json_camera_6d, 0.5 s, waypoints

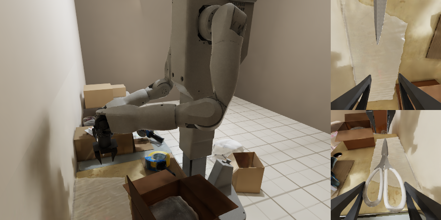R -357 167 1143, 24 66 -71, -97 9 -24, 71. L -272 235 923, -3 91 40, 92 -13 36, 49. Base. Camera 745, 0 -94 -34
{"right": {"position": [-0.357, 0.167, 1.143], "rotation": [0.093, -0.748, -0.658, -0.965, 0.094, -0.244], "gripper": 0.071}, "left": {"position": [-0.272, 0.235, 0.923], "rotation": [-0.381, -0.383, 0.841, 0.924, -0.128, 0.360], "gripper": 0.049}, "base": [0.000, 0.000, 0.000]}

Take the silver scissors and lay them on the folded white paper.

{"right": {"position": [-0.354, 0.136, 1.190], "rotation": [0.056, -0.739, -0.672, -0.985, 0.069, -0.158], "gripper": 0.031}, "left": {"position": [-0.264, 0.227, 0.913], "rotation": [-0.375, -0.432, 0.820, 0.926, -0.127, 0.356], "gripper": 0.050}, "base": [0.000, 0.000, 0.000]}
